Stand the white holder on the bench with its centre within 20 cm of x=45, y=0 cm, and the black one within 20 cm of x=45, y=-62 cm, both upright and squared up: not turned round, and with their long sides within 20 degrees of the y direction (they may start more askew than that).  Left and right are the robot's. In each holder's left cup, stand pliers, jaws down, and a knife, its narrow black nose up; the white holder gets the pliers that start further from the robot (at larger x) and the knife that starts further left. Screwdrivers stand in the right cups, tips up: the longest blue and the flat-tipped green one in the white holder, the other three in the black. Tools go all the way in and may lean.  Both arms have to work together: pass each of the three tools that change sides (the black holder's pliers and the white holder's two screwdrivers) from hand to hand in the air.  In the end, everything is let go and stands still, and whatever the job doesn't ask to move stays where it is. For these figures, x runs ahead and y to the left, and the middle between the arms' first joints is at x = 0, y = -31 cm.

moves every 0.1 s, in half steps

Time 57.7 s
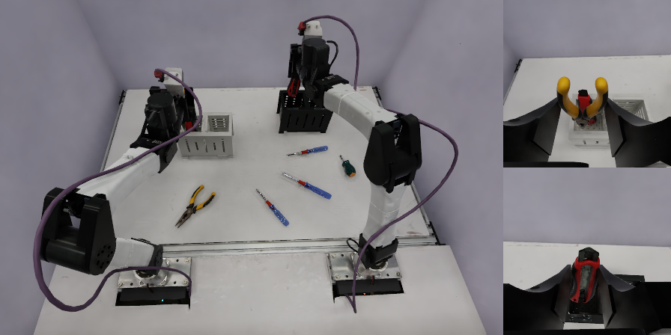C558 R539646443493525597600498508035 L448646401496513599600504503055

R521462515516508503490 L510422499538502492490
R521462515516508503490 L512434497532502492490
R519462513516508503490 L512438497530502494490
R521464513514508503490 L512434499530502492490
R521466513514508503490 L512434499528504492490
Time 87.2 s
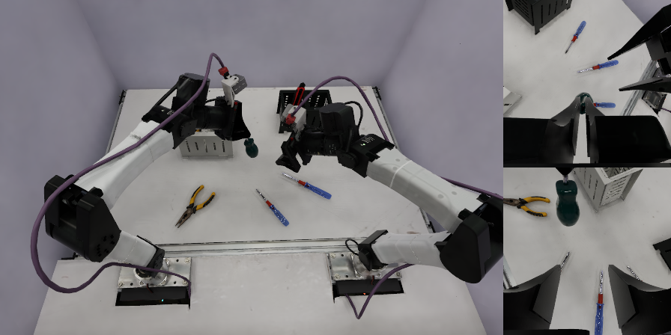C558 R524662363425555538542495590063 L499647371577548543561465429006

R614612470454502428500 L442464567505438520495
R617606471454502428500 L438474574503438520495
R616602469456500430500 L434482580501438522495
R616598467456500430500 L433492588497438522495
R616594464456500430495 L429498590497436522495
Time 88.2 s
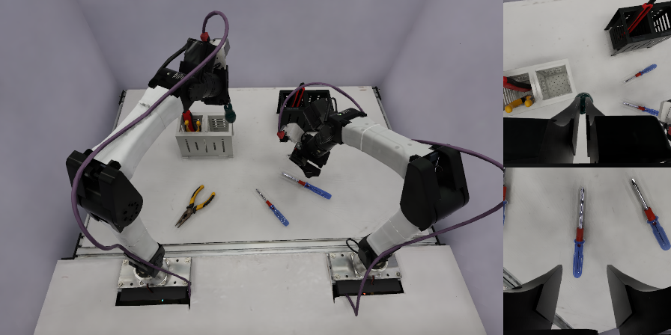C558 R549688366472595517542496591058 L484641397530561574595482476006

R572558454461500440500 L427502564499434524495
R561558451465500448500 L431506554499434524495
R551548449470500460500 L438510541499434524495
R545538451474500469500 L446514531501436524495
R541524454477502475500 L455522517501448520495
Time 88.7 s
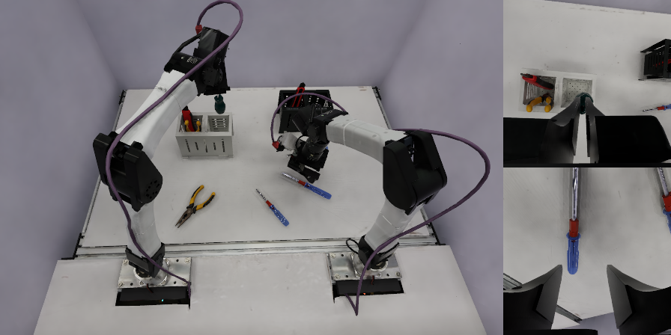C558 R554697366491599508541496591058 L476643409498564577599493509006

R537518454479502479500 L466524504503460518495
R537518452477502479500 L472518498505470514495
R537516450477502479500 L474512499507476512495
R537516450477502479500 L478514499505480512495
R537516450477502481500 L482518501503484510495
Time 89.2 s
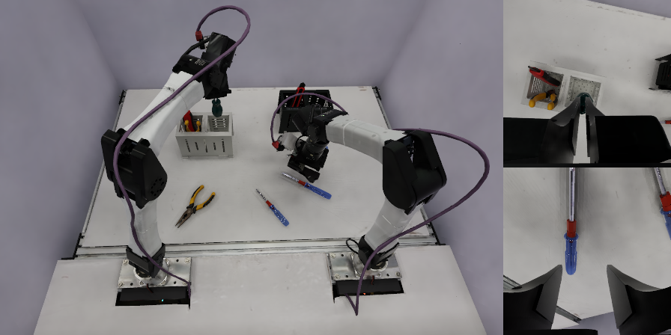C558 R554697367492599509541495591058 L473647409484565575597497523006

R535516448477502481500 L484518501505486510495
R535516448477502481500 L486524501505488510495
R537516448475502481500 L488524501505490510495
R537516446475502481500 L490508503506492508495
R537516446475502481500 L490492507510492507495
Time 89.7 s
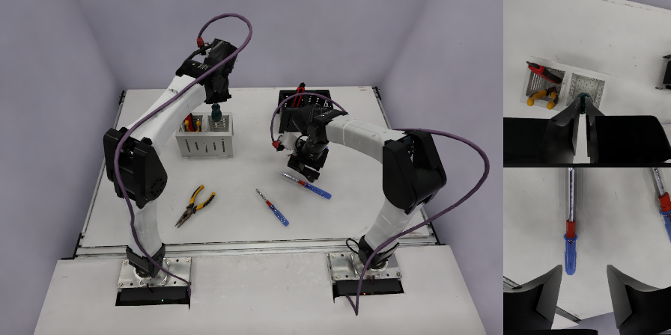C558 R554697367492599509541495591058 L473652408482566573597500524006

R537516446475502481500 L490488507510492505495
R537516446475502481500 L488488505510492507495
R537516446475502481500 L488490503508490508495
R535514448475502481500 L488490503508492508495
R533510452479502483500 L488492503508492508495
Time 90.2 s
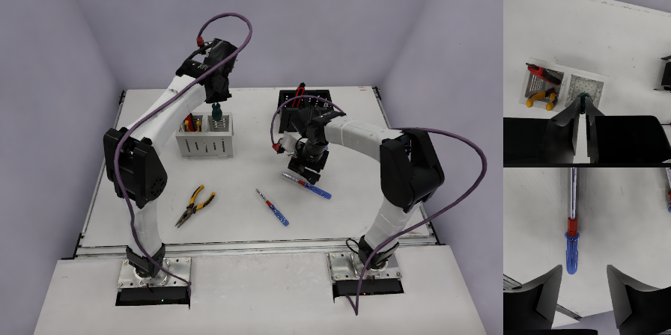C558 R555699366494600507541496591058 L473651409482566573597499524006

R526502461483502487500 L488490503508492508495
R522498465485502489500 L488492503508492508495
R518496469487502491500 L488492503508492508495
R516496469487502491500 L488492503508492508495
R516496471488500493500 L488492501508492508495
R516496469488500493500 L488492501506492508495
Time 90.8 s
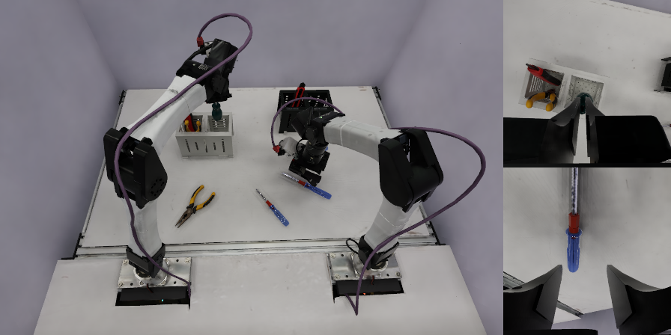C558 R556700365497600505541497591058 L473651409482565574597499525006

R516496471488500493500 L488490501506492508495
R516496469488500493500 L488486501506492506495
R516496471488500493500 L490486501506492506495
R516496469488500493500 L490486501506494506495
R516496471488500493500 L490486501506494506495
R516496471488500493500 L490486501506494506495
R516496471488500493500 L490486501506494506495
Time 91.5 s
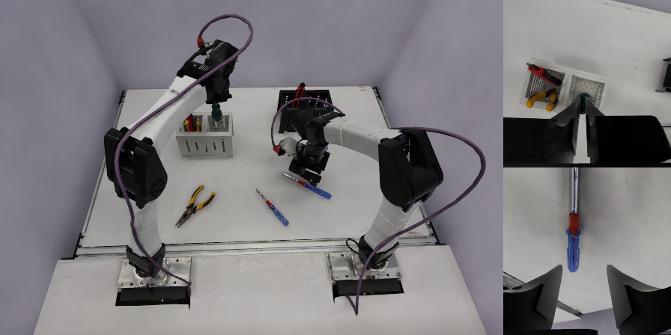C558 R556700365497600505541497591058 L473652409481565574597500525006

R516496471488500493500 L490486501506494506495
R516496471488500493500 L492488500506494504495
R515496473488500493500 L494490500506496502495
R511496477490500495500 L496490500
R507496486494500496500 L496492500
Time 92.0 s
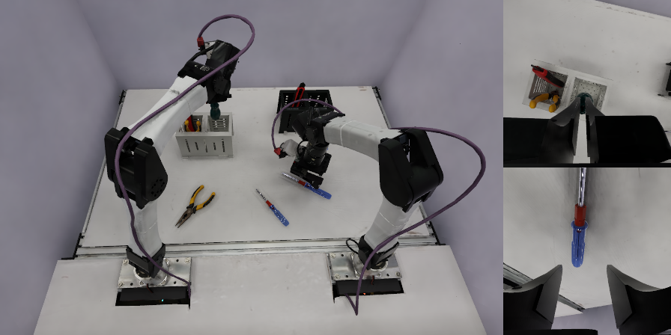C558 R558699362499600500541500591058 L472651409478563574596502527006

R504498492 L498492498
R502498494 L498494498
R502498496 L498494498
R502498496 L498494498
R502498496 L498494498
R502498496 L498494496
R502498496 L498504498
R502498496 L498514498498500500495
L496544500494500498495
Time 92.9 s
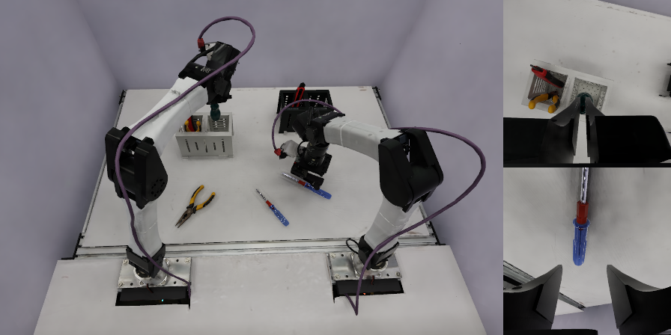C558 R558699361500600499541501591058 L472653410477563574596502527006

L494566502490500495495
L494562504490500495495
L496572508485500491495
L495576516483500489495
L491598521477500489495
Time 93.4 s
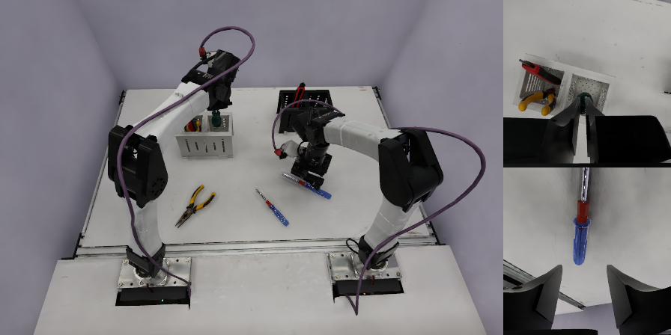C558 R559699361500600499541501591058 L472660409479566572596502527006

L489622517471500490495
L491628513471500490495
L496606508475502489495
R498520496500506500495 L498590506481502491495
R498540492500514500495 L500578508487502491495
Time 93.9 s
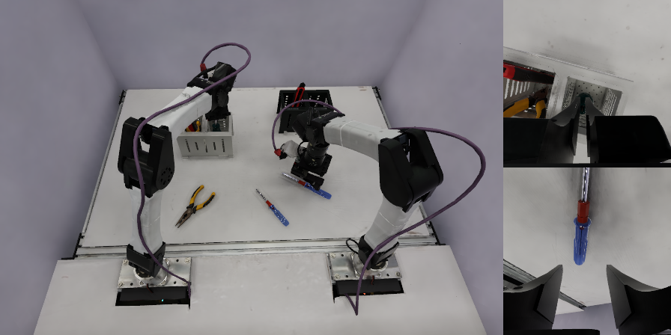C558 R559700360500600498542501591056 L470679412480576562596503527006

R497562490500516500491 L498566506490500493495
R496578496502518502494 L496558504492500492495
R492570508506512502495 L496544502492500494495
R489558515508508504500 L494534500494500494495
R487544521510504505500 L494526500494498494514
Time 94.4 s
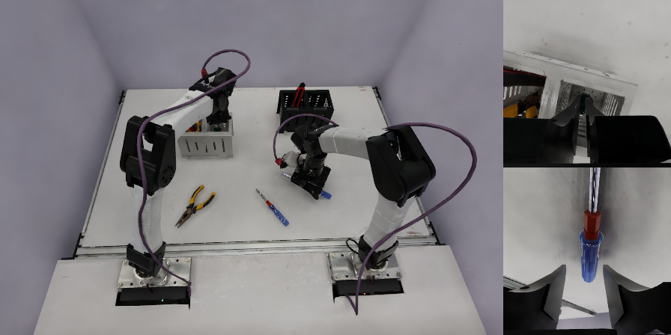C558 R560710356503600495549503587048 L471684412482578560596502526006

R487540521508502506500 L494526500494498494511
R491542517506502504500 L492526498494498496510
R493544514 L492528496492500496500
R495526512 L492514494492500496500
R495516512 L492500492492500496500
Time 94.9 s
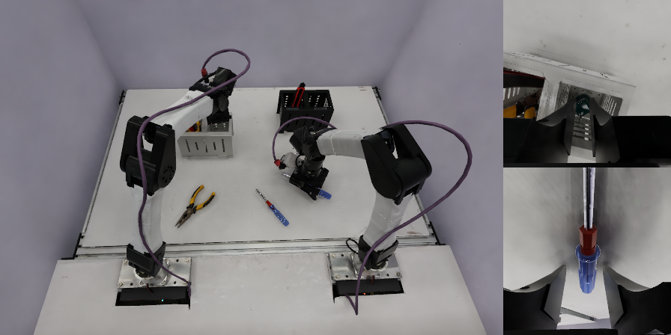C558 R559714358502600497550501587048 L471683413482577561596501527017

R495510510504500504460 L491472488492500496500
R495506510504500504460 L491442484492500496500
R494502508502500504463 L493432486494498496500
R494504508502500504480 L493420480494504494500
R494504508502500504480 L492418468494508494500
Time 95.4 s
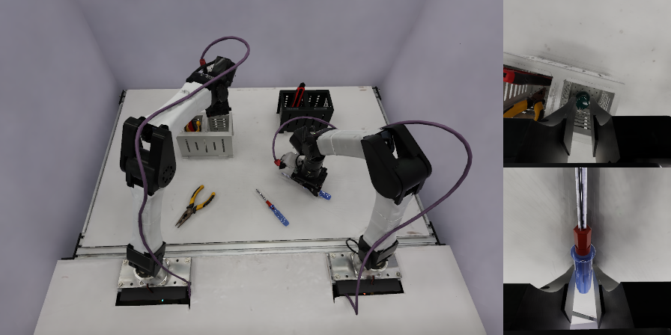C558 R559714358503600498550500587021 L472674413483577562596500527017

R494504508502500504480 L490438468494508494500
R494492506 L494438462500520492500
R492478506 L498438458505532488500
R490456507505500510490 L503438446511544483505
R488434509509500516490 L509440445515550479505
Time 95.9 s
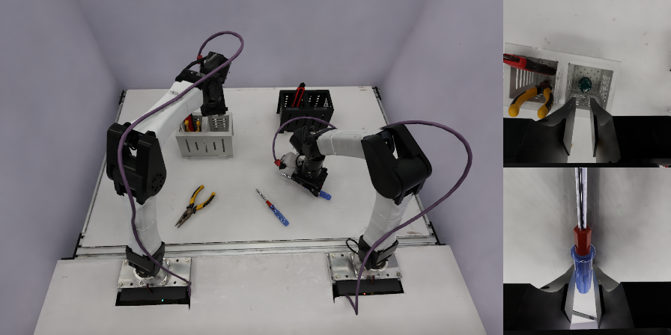C558 R560713358503600498550501587021 L471667405493578563599496515019

R477420511516498529490 L517438445521554477513
R465414516522496539490 L527436444523558477509
R451420515525496547490 L535438438523560477515
R444430507523496549490 L538434434523562477509
R432436504523494551490 L540434430523560477516
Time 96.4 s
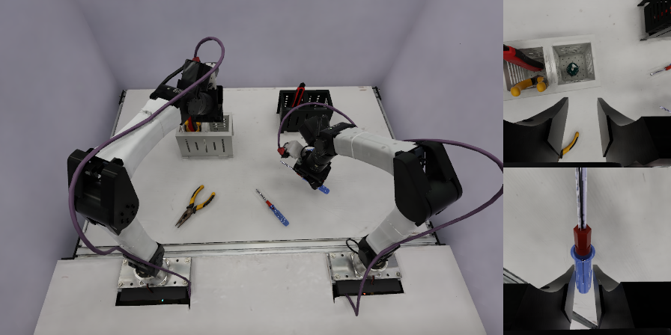C558 R554699358483598509549500587021 L474657393521570569598485485039

R418434511525494553490 L540436428523558477510
R425444516523494545490 L533450444517546483507
R417440519523496545490 L533454446515546483509
R411438517523496545490 L533458446515546483509
R417440515522498541490 L531468446513544485507
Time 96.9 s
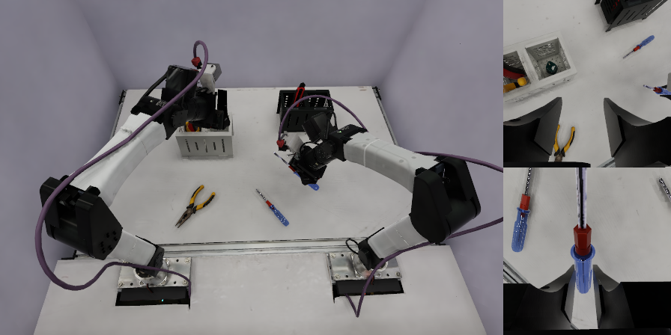C558 R544691358463591518548502588021 L479649382544560567589478461055

R409430517525498545490 L529464440515544485505
R405424521527498547490 L531456442517546483505
R409428521525498545490 L529462446515544483500
R405424521527498549490 L531462446515546483500
R401420524527498551490 L533464446515546483500
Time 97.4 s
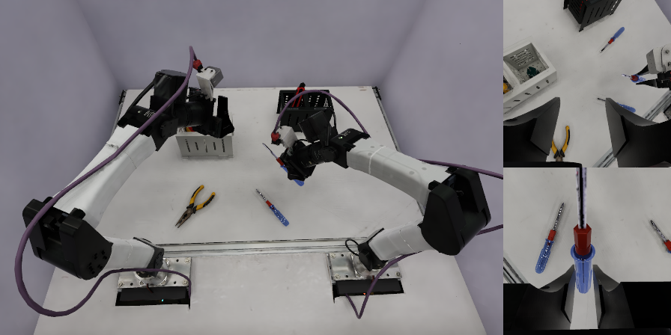C558 R531683358447581526547502588021 L484643373561551560578475442059

R409424523527498547490 L529470450515544485500
R403418525529496550490 L529472452517546483500
R405418527531496552490 L530472456517548483500
R415422525529496548490 L526476463515544483500
R419422527529496550490 L526480468515544483500
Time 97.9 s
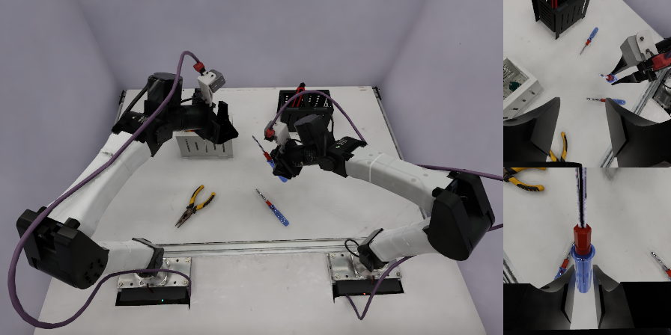C558 R519677359433567532546503589021 L488639367576542549562475426059

R425422526529496548490 L522482471513540485500
R433424526529496546490 L519486473513538485500
R439424523529496544490 L517486477511534487500
R449428521526496537490 L513492481509526489500
R453430519526496537490 L509494483508522492500
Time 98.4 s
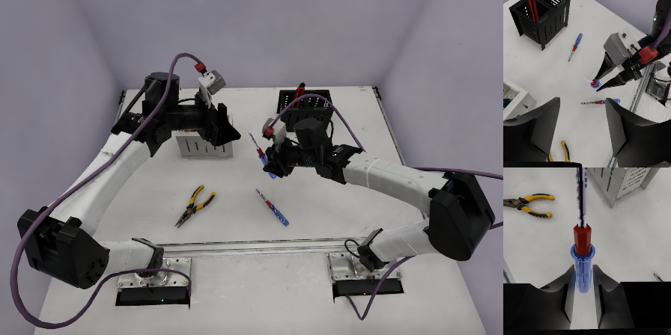C558 R512675361425555537546503589021 L491637365584535540550476417059

R457432518526496537490 L507498488506520494500
R457434518526496539490 L507500488504520494500
R457434516526496539490 L505500490504518494500
R459430516526494537490 L506502492504516494500
R461432516526494535490 L504504494502514494500
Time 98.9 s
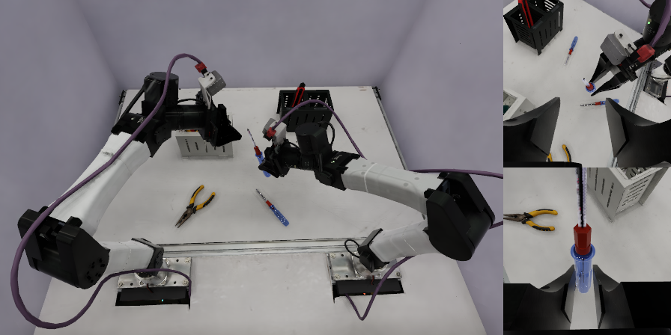C558 R509674362420545540546503589021 L491636364587533537545478414059

R465436516526494535490 L504506494500512496500
R469440514524494529490 L502508494500512496500
R473444512519494525490 L502510494498512496500
R475446511517496521490 L502510494498510496500
R476450509515496519490 L502510494498510498500
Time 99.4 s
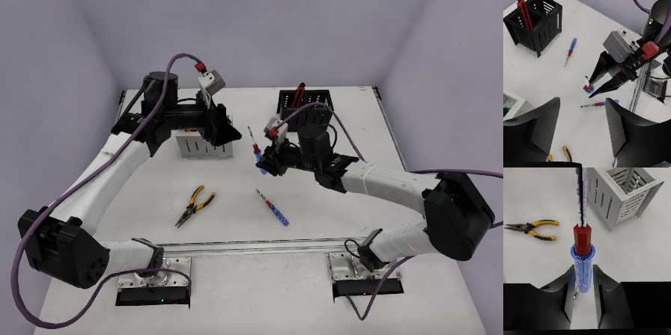C558 R507671362417538541545503589021 L492635364588532537544478413059

R480454509515496517490 L502510494498510498500
R482456509515496515490 L502512494498510498500
R482458509515496515490 L502512494498510498500
R482458509515496515490 L502512494498510498500
R482458509515496515490 L502512494498510498500
R482458509515496515490 L502512494498510498500
R482458509515496515490 L502512494496508498500
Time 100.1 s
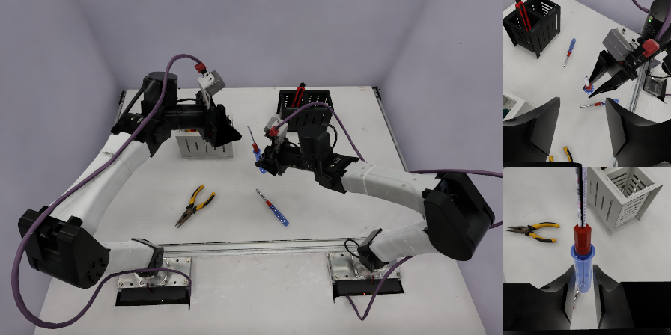C558 R506670363416536541545502589021 L492636364588531535542478412059

R484460509513496515490 L500510496496506498500
R486466507511496511490 L500506496
R490474505509498510490
R494480504506498506490
R494482504506500506490
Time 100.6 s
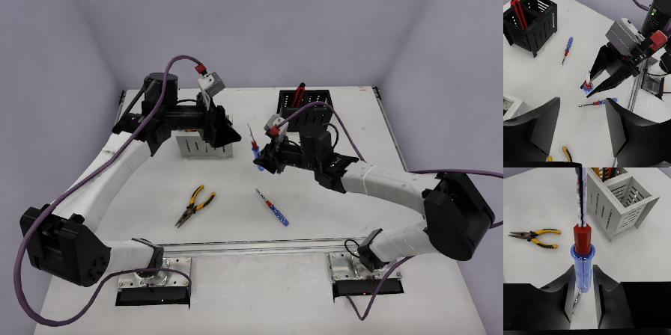C558 R505668363415532541544501590021 L492637364589531533541477412059

R494484504506500506490
R496484504506500506490
R496484506506500506490
R496484506504500506490
R496484506504500506490
R496484506504500504490
R496484506504500504490
R496484506504500504490
R496484506504500504490
R498488504 L506502502500500500495
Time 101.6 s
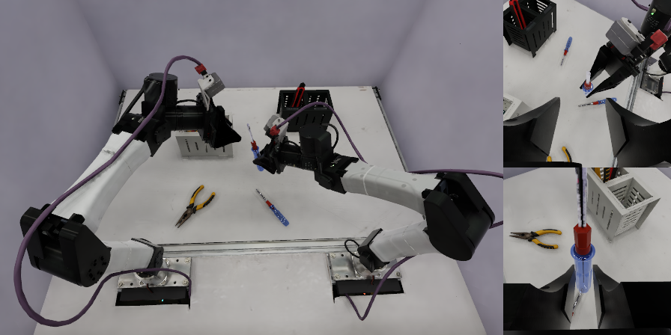C558 R505668363414532541543501590021 L492637363589531532540477411059

R498494502502500502490 L512506503498500500495
R500494502 L528510506498500500482
R500494502 L545516510496500500485
R500494502 L553518513496498500480
R500494502 L549516513496496500490
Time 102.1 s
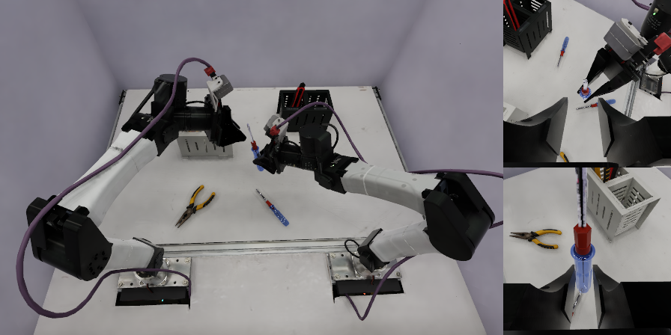C558 R505668363414532541543501590021 L496639364590532530538476411039

R500494502 L539512516498494500493
R500494502 L527504515498494498500
R500494502 L523502515500494498500
R498494502 L523502513500494498500
R498496500 L525504513
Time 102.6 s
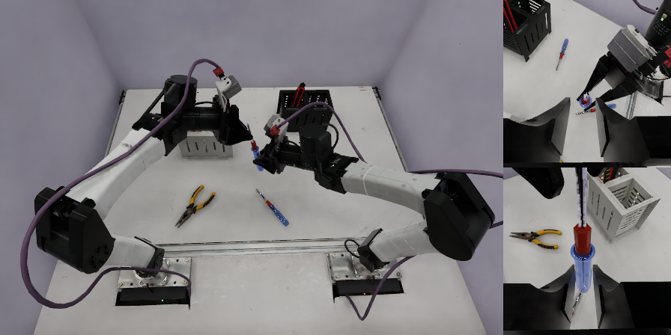C558 R505668363414532541543501590021 L500641366590532530539475411032

R498496500 L527506511
L521504511
L519502509
L519502509
L516500507
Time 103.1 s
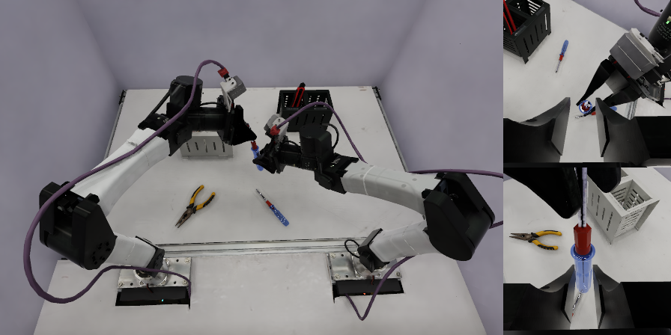C558 R505667363414531541543501590021 L503642367590532530539475411032

L514500507
L510498505498496500468
L508496506500496500468
L508496504500496500479
L506496508500494502500
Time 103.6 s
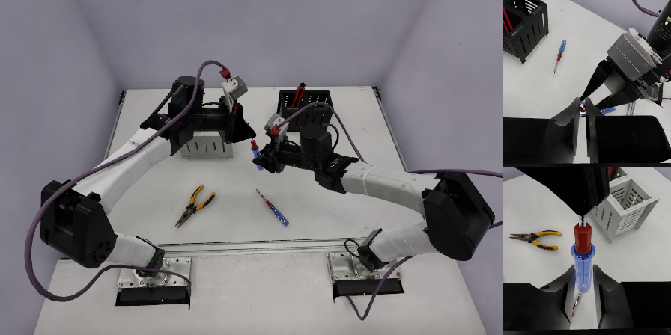C558 R505668363414531541544501590022 L504642366590531529538474411006

L506496508500494502500
L506496508500494502500
L506496508500494502496
L506496508500494502496
L506496508
L504494508
R498496500 L504494506
R498496498 L502494506
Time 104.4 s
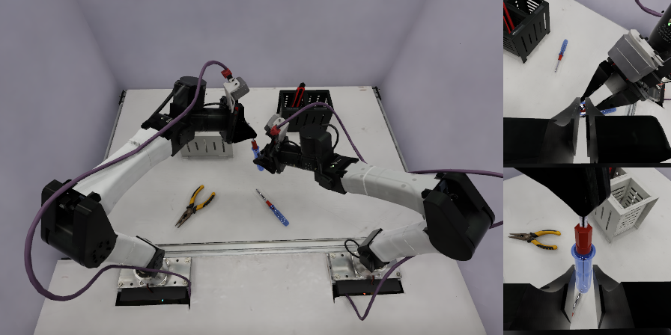C558 R505668363415531542544501590022 L505643367590532530539475412006

R498496498 L502492504
R498496498 L502492504
R498496498 L502492504
R498494498 L502492504
R498494498 L502492504
R498496498 L502494504
R498496498 L502492504
R498496498 L502494504
R498496498 L502492504
R498496498 L502494504
R498496498 L502492504
R498496498 L502494504
R498496498 L502494504
R498496498 L502494504
R498496498 L502492502
R498496498 L502494502
R498496498 L502492504
R498496498 L502494502
R498496498 L502494502
R498496498 L500494502
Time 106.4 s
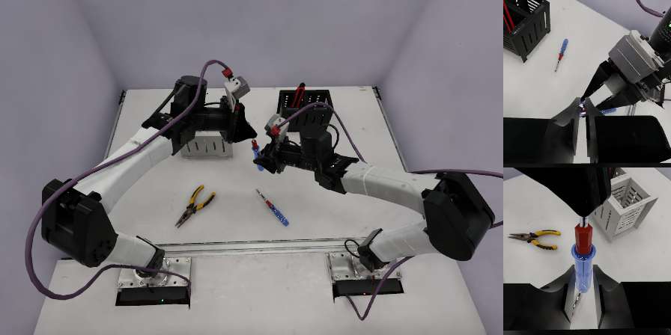C558 R505668363415531542544502590022 L505643367589533531540474412006

R498496498 L502494502
R498496498 L502494502
R498496498 L502494502
R507500512 L498492494
R517506523 L493492484
R515506523500498500530 L493492484
R511506517500498500530 L489494487
R507506516500502500528 L487494485
R511512519496510498500 L487494485
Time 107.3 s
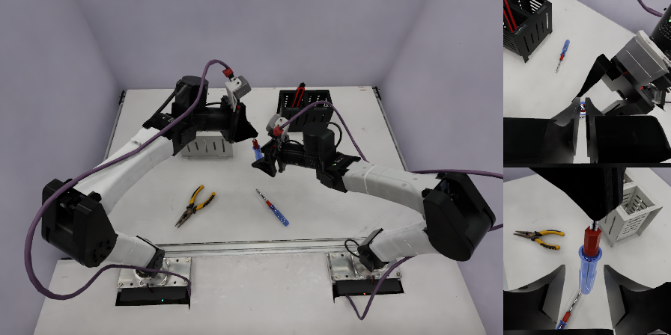C558 R505666362411528536537499593050 L505643367589533532542474413006

R513516523494514496500 L489494483
R515518525492516496500 L489494483
R515518525492516496500 L489494483
R515518525492516496500 L489494483
R515518525492516496500 L489494483
R525516521490516497500 L489494483
R537512514490516497500 L489494483
R558506505490516493500 L489494483
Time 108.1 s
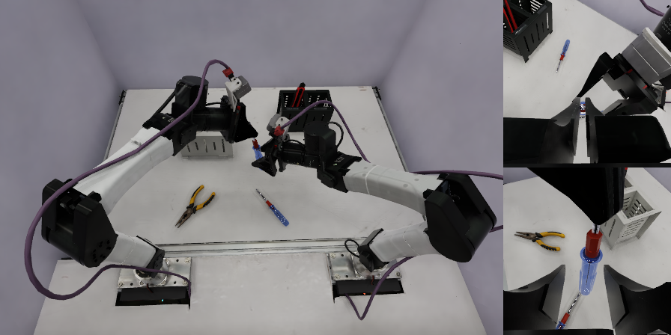C558 R505664362410526536536497593050 L505643367589533533542474413006

R578506496489514489500 L491494482
R584526493485510475500 L487492485502498500496
R580550494478504463500 L487492485502494500496
R568578506471500448500 L478486495500480504496
R561580519471496440500 L470482506500470508496
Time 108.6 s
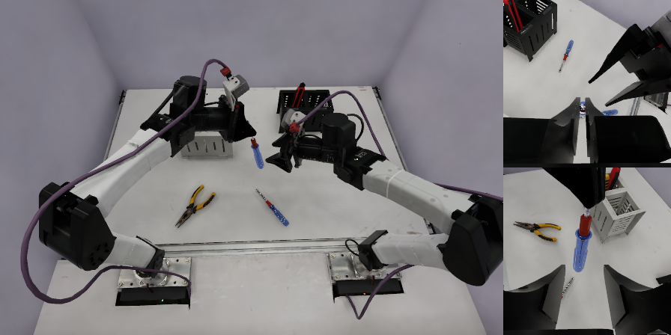C558 R515657362412532534533490594050 L504642368586534538547475415006

R560582533474494435500 L461476524499458512496
R566598536472492431500 L456466538501452512496
R572610536470492432500 L449452559503450512496
R576612536470492432500 L446446571503450512496
R569596522473496443500 L455460559501460510496
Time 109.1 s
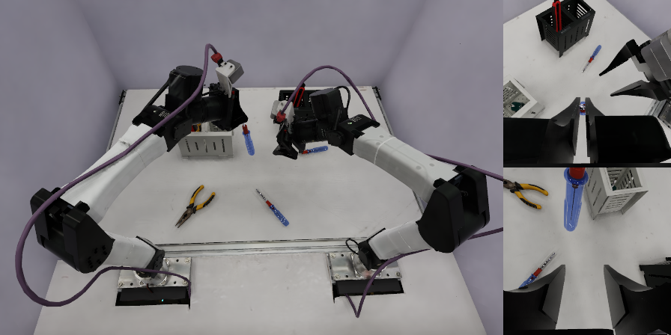C558 R520663372422557525519484597050 L498634376571538559569480430006

R569592522475496445500 L456478565497462512496
R573588524477498445500 L450492569493460514496
R572582530479500449500 L452490567495462512496
R578588536479500445505 L446480575497460512496
R582592534477500441505 L444478575499458512496
